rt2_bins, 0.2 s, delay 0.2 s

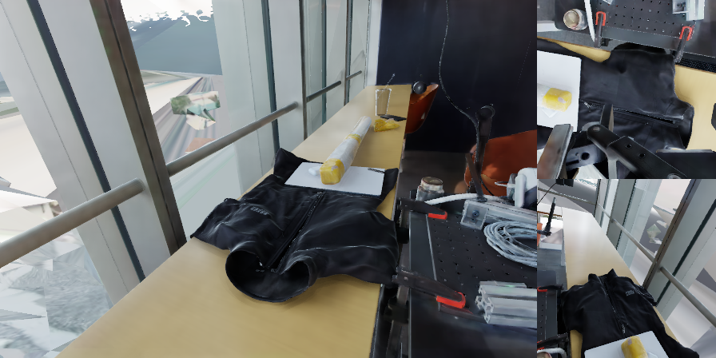R 336 61 464, 1 -12 -99, -22 97 -12, 88. Camera 357 552 408, 47 -78 -42, -87 -48 -9

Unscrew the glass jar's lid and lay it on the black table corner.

0 135 120 117 130 126 103 0
